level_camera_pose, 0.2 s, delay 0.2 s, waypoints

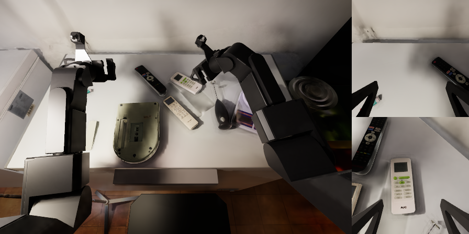R 94 436 463, -46 76 46, 67 -5 74, 84. L -269 385 435, -1 50 86, 100 1 0, 99. Base. Camera 530, 0 86 51, 100 0 0
R524609366454576546567495574084 L433596359499550586600501500099 B500500500

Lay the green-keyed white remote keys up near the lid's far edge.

R515619368452579539561498579082 L433596359499551586600501500099
